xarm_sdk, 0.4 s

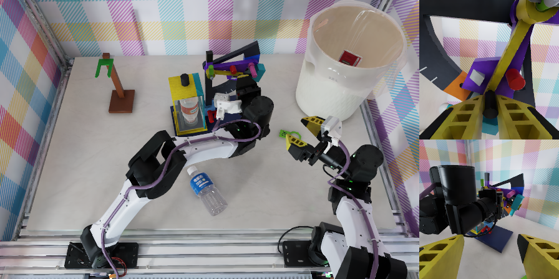R 269 -232 242, 69 72 4, 72 -70 0, 62. L 457 -99 222, 98 20 -1, -1 9 100, 14. Camera -166 -6 948, 50 1 -87, -1 -100 -1
right.set_servo_cartesian([269.1, -231.5, 242.2, -1.1, -87.7, -132.9])
right.set_gripper_position(569)
left.set_servo_cartesian([456.8, -99.4, 222.2, 90.6, 5.0, 101.4])
left.set_gripper_position(129)

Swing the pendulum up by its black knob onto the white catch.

right.set_servo_cartesian([269.1, -231.5, 242.1, -1.3, -87.7, -132.7])
right.set_gripper_position(574)
left.set_servo_cartesian([457.0, -97.9, 223.2, 90.4, 3.6, 101.0])
left.set_gripper_position(343)
